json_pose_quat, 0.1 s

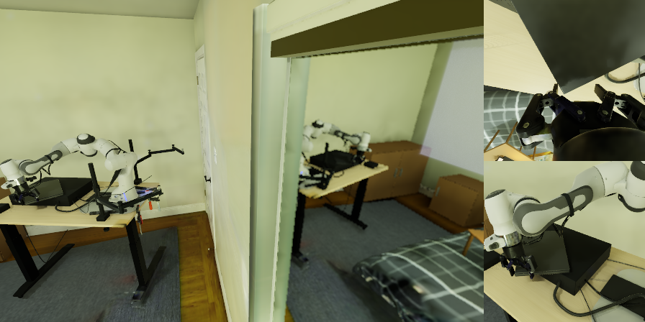R 606 243 87, -14 -4 -99, -94 -32 14, 84. Camera -1005 1660 999, 3 -93 -37, -100 -3 0
{"arm": {"position": [0.606, 0.243, 0.087], "rotation": [0.055, 0.810, -0.582, -0.045], "gripper": 0.084}}

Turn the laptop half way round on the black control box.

{"arm": {"position": [0.568, 0.216, 0.089], "rotation": [0.061, 0.829, -0.555, -0.040]}}
